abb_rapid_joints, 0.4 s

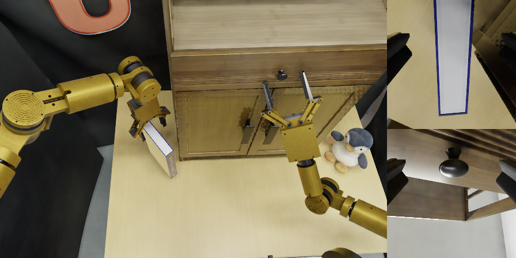R joints -92 55 51 -94 49 -65 117, 463 -244 634, 70 31 64, -1 91 -42, 79. L joints 3 92 31 -42 -111 66 -92, 508 125 271, 3 -3 -100, 59 -81 4, 79. Camera 6 -2 1251, 46 -2 -89, -4 -100 0
T_ROB_R: MoveAbsJ [-92.5,54.7,50.9,-93.8,49.4,-64.6,117.2], vmax, fine, tool0;
T_ROB_R: g_MoveTo 79.2;
T_ROB_L: MoveAbsJ [2.6,91.8,31.2,-42.3,-111.4,66.0,-92.5], vmax, fine, tool0;
T_ROB_L: g_MoveTo 78.6;

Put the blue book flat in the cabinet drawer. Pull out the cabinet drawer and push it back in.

T_ROB_R: MoveAbsJ [-92.7,54.0,51.1,-95.1,50.1,-63.9,116.5], vmax, fine, tool0;
T_ROB_R: g_MoveTo 79.8;
T_ROB_L: MoveAbsJ [5.6,93.9,31.6,-36.2,-112.1,66.1,-88.8], vmax, fine, tool0;
T_ROB_L: g_MoveTo 79.6;
